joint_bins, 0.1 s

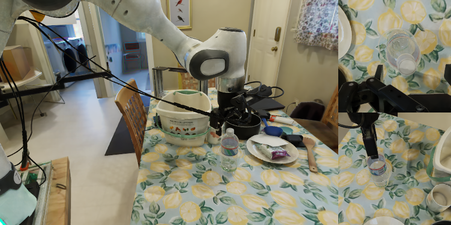R joints 2 37 -7 -95 12 136 -108, 709 -38 222, 10 6 -99, -98 -15 -11, 84. Camera 286 -528 600, 34 84 -43, 91 -40 -6

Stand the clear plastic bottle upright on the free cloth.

128 128 128 129 128 128 128 243
